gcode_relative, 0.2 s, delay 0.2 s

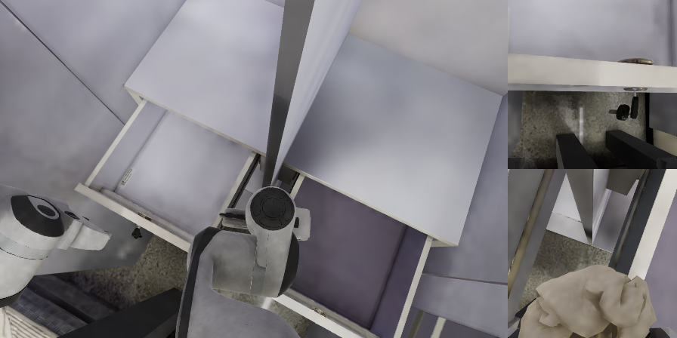R 532 -51 32, 0 0 -100, 34 -94 0, 59. L 331 334 18, 7 -30 -95, 0 -95 30, 77. Camera 460 -56 758, 25 13 -96, 46 -89 0

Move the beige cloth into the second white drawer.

T1 G91 G1 X6.1 Y-30.3 Z-1.2 A-0.1 B0.0 C-3.8 S17.5
T2 G91 G1 X0.0 Y0.0 Z0.0 A0.0 B0.0 C0.0 S77.3
